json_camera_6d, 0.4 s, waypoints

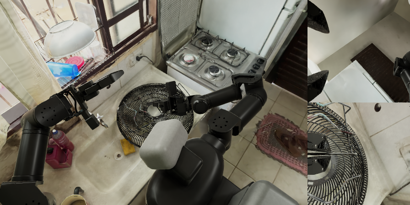R 4 -1 1243, -52 -9 85, 84 -24 49, 6. L -108 -112 737, 87 -49 6, -17 -19 97, 80. Camera 1265, 0 -58 -82
{"right": {"position": [0.004, -0.001, 1.243], "rotation": [-0.162, -0.967, -0.197, 0.838, -0.241, 0.490], "gripper": 0.006}, "left": {"position": [-0.108, -0.112, 0.737], "rotation": [0.465, 0.850, 0.247, -0.171, -0.187, 0.967], "gripper": 0.080}}

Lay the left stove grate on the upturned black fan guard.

{"right": {"position": [0.006, 0.023, 1.277], "rotation": [-0.160, -0.968, -0.194, 0.842, -0.236, 0.485], "gripper": 0.000}, "left": {"position": [-0.108, -0.112, 0.737], "rotation": [0.465, 0.850, 0.247, -0.171, -0.188, 0.967], "gripper": 0.080}}
